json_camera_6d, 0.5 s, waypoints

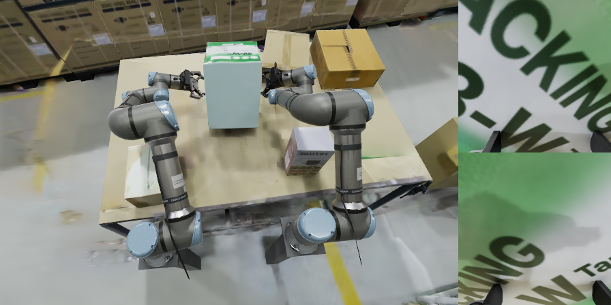R 158 -377 1348, -80 6 60, -1 -100 8, 88. L -119 -374 1350, 91 1 42, 2 100 -7, 88. Camera 1236, -3 -48 -87
{"right": {"position": [0.158, -0.377, 1.348], "rotation": [-0.602, -0.060, -0.796, -0.009, -0.997, 0.081], "gripper": 0.088}, "left": {"position": [-0.119, -0.374, 1.350], "rotation": [0.417, -0.076, -0.906, 0.019, 0.997, -0.075], "gripper": 0.088}}

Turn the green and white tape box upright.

{"right": {"position": [0.149, -0.367, 1.317], "rotation": [-0.596, -0.439, -0.673, -0.009, -0.834, 0.552], "gripper": 0.088}, "left": {"position": [-0.112, -0.361, 1.317], "rotation": [0.400, -0.507, -0.763, 0.016, 0.837, -0.547], "gripper": 0.088}}
